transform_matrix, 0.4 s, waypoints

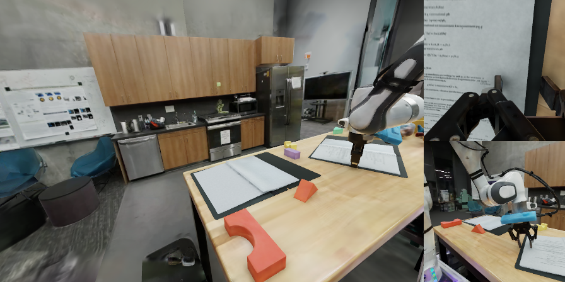R 301 -345 17, 3 -21 -98, -17 96 -21, 45. Camera 152 499 369, 81 -51 -30, -56 -82 -10
matrix: -0.985 -0.168 0.035 0.301 -0.172 0.963 -0.208 -0.345 0.001 -0.211 -0.978 0.017; gripper: 0.045

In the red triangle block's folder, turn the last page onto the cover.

matrix: -0.986 -0.162 0.038 0.303 -0.166 0.957 -0.237 -0.356 0.002 -0.240 -0.971 0.019
